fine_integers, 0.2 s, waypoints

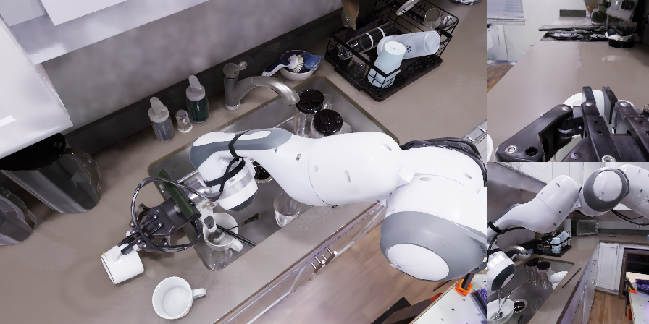R 627 536 117, -5 100 -8, 100 5 0, 14. Camera 288 442 841, 44 -30 -85, -56 -83 0
62672,53634,11689,-12301,-12941,-11411,1406

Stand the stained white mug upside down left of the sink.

64565,47517,9689,-12462,-12465,-11706,0
